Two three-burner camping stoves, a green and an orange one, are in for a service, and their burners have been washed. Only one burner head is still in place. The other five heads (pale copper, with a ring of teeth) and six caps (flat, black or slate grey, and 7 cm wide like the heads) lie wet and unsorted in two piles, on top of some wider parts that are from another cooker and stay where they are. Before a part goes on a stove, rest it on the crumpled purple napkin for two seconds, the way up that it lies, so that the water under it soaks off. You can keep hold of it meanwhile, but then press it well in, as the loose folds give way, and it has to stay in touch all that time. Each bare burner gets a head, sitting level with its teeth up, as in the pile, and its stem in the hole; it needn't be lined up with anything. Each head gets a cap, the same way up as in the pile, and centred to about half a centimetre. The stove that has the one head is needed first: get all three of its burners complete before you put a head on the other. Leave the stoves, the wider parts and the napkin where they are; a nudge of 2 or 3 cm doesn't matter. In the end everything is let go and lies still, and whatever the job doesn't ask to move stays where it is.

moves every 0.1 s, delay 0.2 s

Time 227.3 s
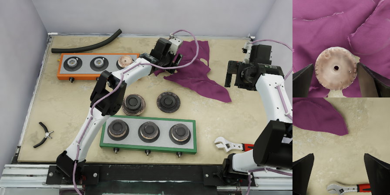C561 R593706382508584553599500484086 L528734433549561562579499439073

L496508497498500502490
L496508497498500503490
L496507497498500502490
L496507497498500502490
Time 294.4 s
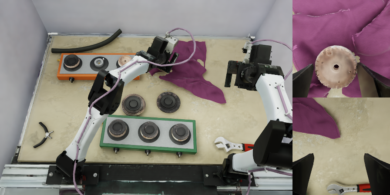C561 R593706382508584553599500484087 L522734434544565562581500442072

L499507495497501501490
L499507495497501501490
L506493503503501497490
L512479512508501494490
L517461519513501490490
L522443525518501486490
L522430526520501485490
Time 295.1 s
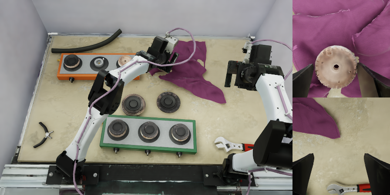C561 R593706382508584553599500484087 L523734434544565562581500442072

L519432525519501486490
L516434524518501487490
L513422526520500487490
L510422528520499487490
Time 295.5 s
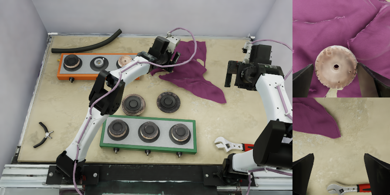C561 R593706382508584553599500484087 L525733434547562563581499441072

L509423528520499488490
L509423528520499488490
L509423528520499488490
L509423528520499488490
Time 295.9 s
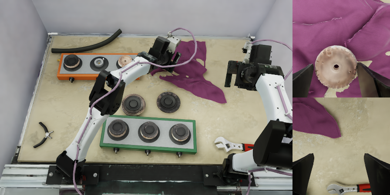C561 R593706382508584553599500484087 L526733434548562562580498440072

L508423528520499488490
L508427527519499489490
L503428521517498490490
L500432512513499492490
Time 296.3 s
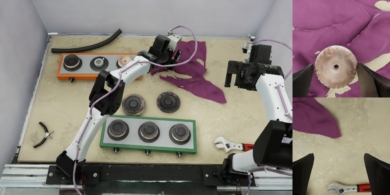C561 R593706382508584553599500484087 L528729436550558564580498440072

L492440506510498495490
L485451504507497497490
L471465502506495497490
L457478500504493498490
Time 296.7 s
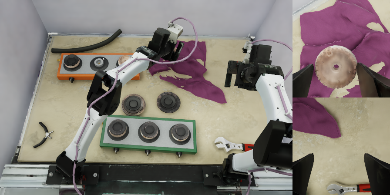C561 R593706382508584553599500484087 L529714438553549569580498440072

L447487499503492499490
L446484502504491498490
L449479503506490497490
L452477501506490497490
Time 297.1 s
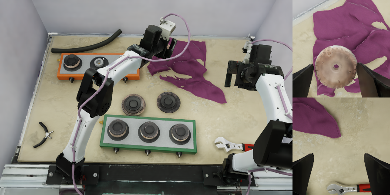C561 R593706382508584553599500484087 L518710436550548572583498444072

L453478500505490497490
L452481499504490497490
L449487499504489498490
L447493498503488498490
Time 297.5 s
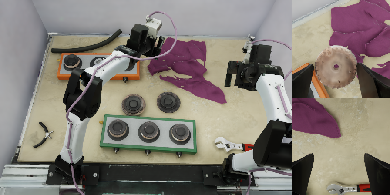C561 R593706382508584553599500484087 L505705435545546576586498450072

L448497498503487499490
L449499498503487499490
L449498498503487499490
L448498497503488499490
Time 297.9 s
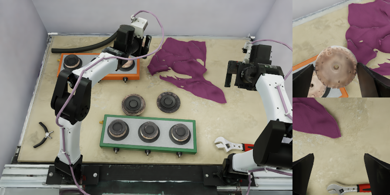C561 R593706382508584553599500484087 L490704434538546580591498458072

L447498497497488501490
L447499497492488503490
L447502496487488504490
L448504493484489505490
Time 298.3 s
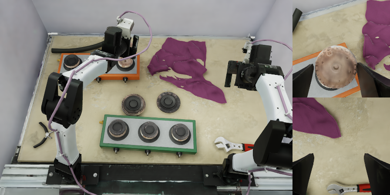C561 R593706382508584553599500484087 L476704433530547583594498467072

L447504491485489505490
L447508489485490505490
L449509491490491503490
L450506496495492502490
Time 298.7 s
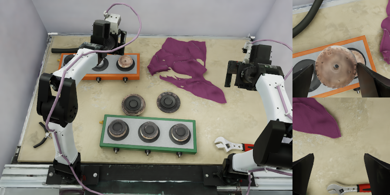C561 R593706382508584553599500484087 L461703434520557580597498477072

L456507501501493501490
L462510504504495501490
L476521499502498502490
L486527496500500502490
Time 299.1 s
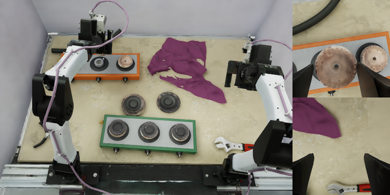C561 R593706382508584553599500484087 L447705434511562578599498487072

L493528494499501502490
L495526494498501502490
L495524494498501502490
L494523495497501502490
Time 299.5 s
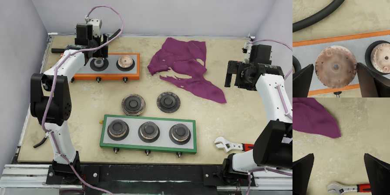C561 R593706382508584553599500484087 L443710433510562578599498489072

L494524494497501502490
L494524494496501502490
L493527493496500502490
L493527492495500502490
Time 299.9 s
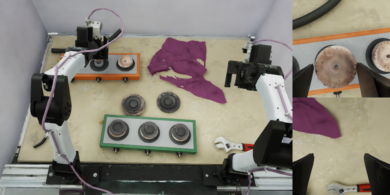C561 R593706382508584553599500484087 L443712432510563577599498488072

L492529492495500502490
L492526493495500502490
L492525494496500502490
L493523495496500502490
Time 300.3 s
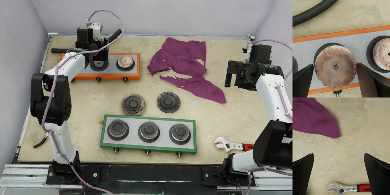C561 R593706382508584553599500484087 L443714431510564577599498488072

L494523495496500502490
L494522495496500502490
L494522495496500502490
L495521495496500502490
L496517497497500502490
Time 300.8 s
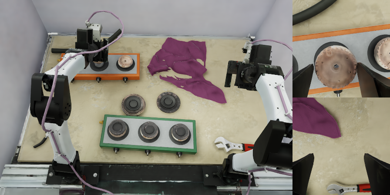C561 R593706382508584553599500484087 L442715431510564576599498488072

L498509499
L499502501
L499497502
L499497501
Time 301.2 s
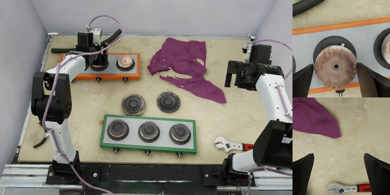C561 R593706382508584553599500484087 L441721430509567573599499488072

L499498501
L500498500
hold
hold
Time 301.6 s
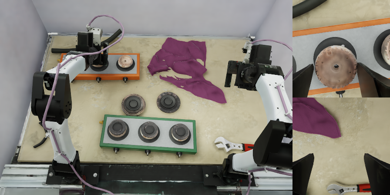C561 R593706382508584553599500484087 L441720430509567574599499488072

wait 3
L499502503
L498505506
L498505506
L497507507
L498507508
L498505509
L499506508
L499507507
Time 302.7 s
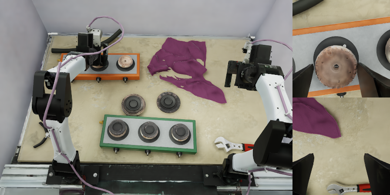C561 R593706382508584553599500484087 L440723430509568573599499488072

L499506506
L499506505
L499505503
L499505502
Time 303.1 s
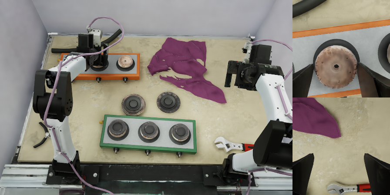C561 R593706382508584553599500484087 L440724432509567574599499488072

L499504501
L499504501
L499505501
L499504500
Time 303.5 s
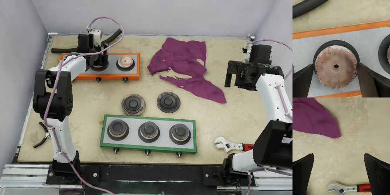C561 R593706382508584553599500484087 L440724432509566574599500488072

L499502500
hold
hold
L500500500500500500516
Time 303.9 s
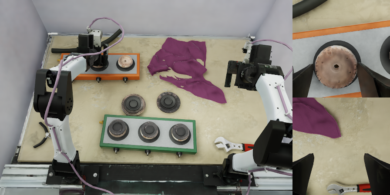C561 R593706382508584553599500484087 L440725432509566574599500488072

L500500500500500500516
L500500500500500500514
hold
hold
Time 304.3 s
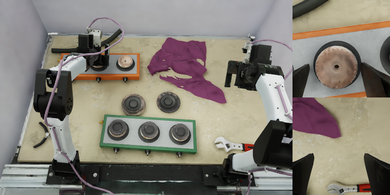C561 R593706382508584553599500484087 L440725433509566575599500488086

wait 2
L501493499499501500500
L501486499499502500500
L501472499502504499500
L501456500505505499500
L503442500510507498500
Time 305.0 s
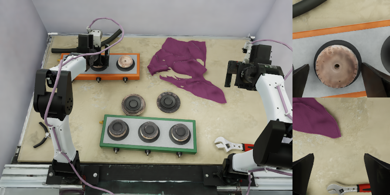C561 R593706382508584553599500484087 L440726432509567574599500488087

L505429499515508497500
L512425494519511496500
L518431486520512496500
L526452475518513496500
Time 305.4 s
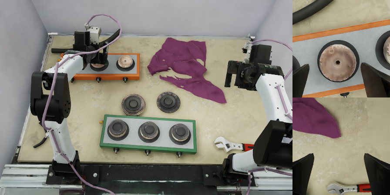C561 R593706382508584553599500484087 L440716432513563576599500483087

L532467470517513495500
L536477469513513496500
L541479470509513497500
L541479472503513500500
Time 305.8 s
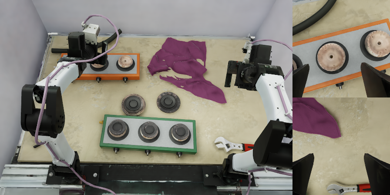C561 R593706382508584553599500484087 L444706424523552582597499474087

L539482471497512502500
L537491467491511504500
L534500463486511506500
L533501463486510507500
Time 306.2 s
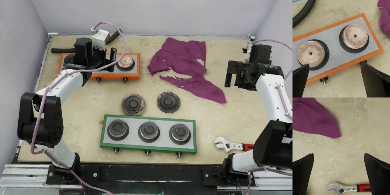C561 R593706382508584553599500484087 L455704415532551580593499463087

L530500463487509507500
L531495467494508504500
L532491471499508502500
L534485475505507499500
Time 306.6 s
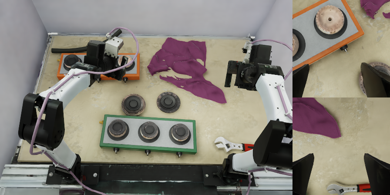C561 R593706382508584553599500484087 L466709405537564567588499452087

L535487474508506497500
L534494471506506497500
L533497471505505496500
L530501473504503496500
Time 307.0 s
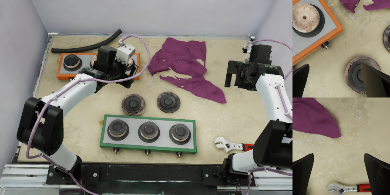C561 R593706382508584553599500484087 L477709397543564564583500444087

L527506474503502496500
L519516482503500496500
L512523490503498496500
L505514498503496496500
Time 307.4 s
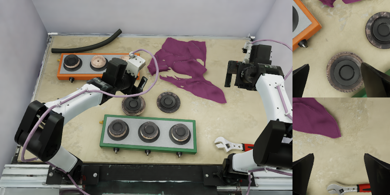C561 R593706382508584553599500484087 L486714387548563561578501437087

L503515499502496497500
L502516499500497498500
L501521495
L501520494497498499500
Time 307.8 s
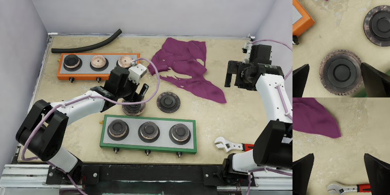C561 R593706382508584553599500484087 L487720385548562562578501438087

L501515494497498500500
L501510495
L501509494498499500500
L500511493497499500500
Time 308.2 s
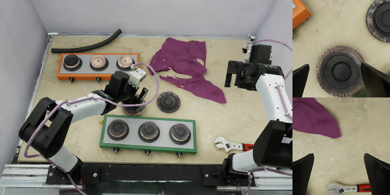C561 R593706382508584553599500484087 L486726383547564561579501438087

L500511493497499501500
L500512492497499501500
L499512492496499501500
L500511492497499501500
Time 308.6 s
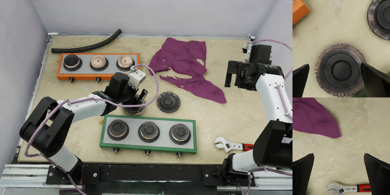C561 R593706382508584553599500484087 L485728382546565560579501438087

L501507494
L501506495
L501504496
L501504496
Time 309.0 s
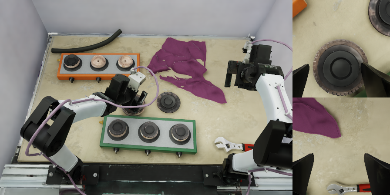C561 R593706382508584553599500484087 L485730381546567559579501438087

L501503496
L502503496
L502503497
L501502498
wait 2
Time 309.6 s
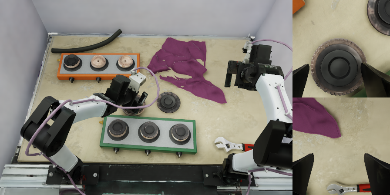C561 R593706382508584553599500484087 L485731380545567558579500438087

hold
hold
L501502499
L501505497
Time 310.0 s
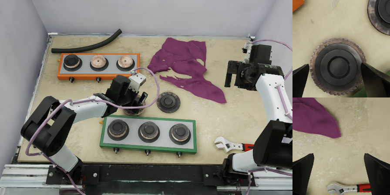C561 R593706382508584553599500484087 L485731380545567558579500439087

L501506496
L501507496
L502506499
L502505500
L502503501
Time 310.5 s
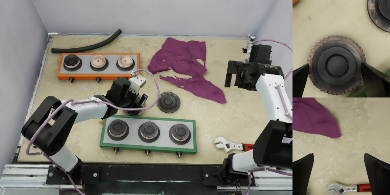C561 R593706382508584553599500484087 L485733379545568558579500439087

hold
hold
hold
hold
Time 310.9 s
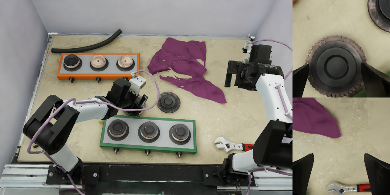C561 R593706382508584553599500484087 L485734379545568558579500439087

L500500500500500500469
L500500500500500500469
L500500500500500500477
L500500500500500500488
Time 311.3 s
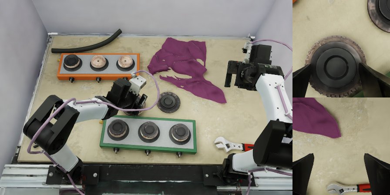C561 R593706382508584553599500484087 L486734379545567559579500439074

L500500500500500500488
L500500500500500500488
L500493500
L500485500
L502472502
L503459505
L512454517
L519454529503500498490
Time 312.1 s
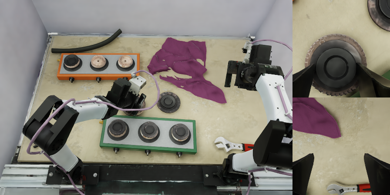C561 R593706382508584553599500484087 L485734378544569557579500439069

L524464535
L524479535
L522489534
L522489533
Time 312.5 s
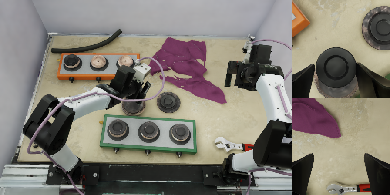C561 R593706382508584553599500484087 L491722387546566560579500439069

L524484536
L525481538
L525483538500499499490
L524487537
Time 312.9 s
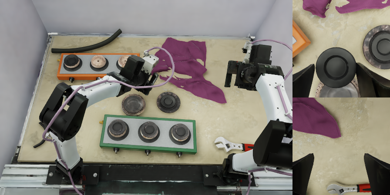C561 R593706382508584553599500484087 L499722398545568558579500439069

L523491536
L523492536
L522493536
L522493536
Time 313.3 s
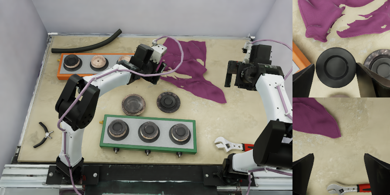C561 R593706382508584553599500484087 L507720410545568558580499439069

L522493536
L521494536
L520498533500499500490
L517503530
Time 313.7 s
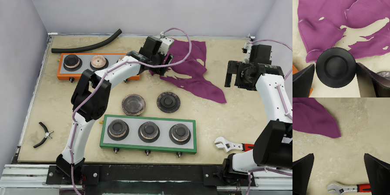C561 R593706382508584553599500484087 L516722421545567559580499440069

L513508524501499499490
L511511520503499498490
L505514513503499498490
L505508512504499497490
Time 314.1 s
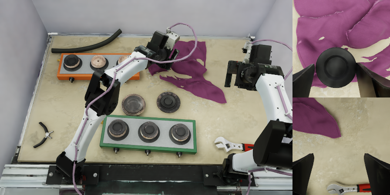C561 R593706382508584553599500484087 L522726430545567559580499440069

L504499511505499496490
L502499508504499497490
L500503505502499499490
L499504503
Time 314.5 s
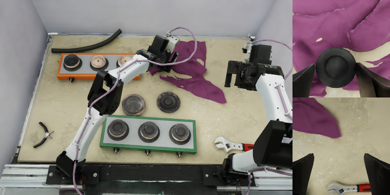C561 R593706382508584553599500484087 L523732432545567559580499440069

L499503503
L498506502500500500490
L498508500498500501490
L498511499
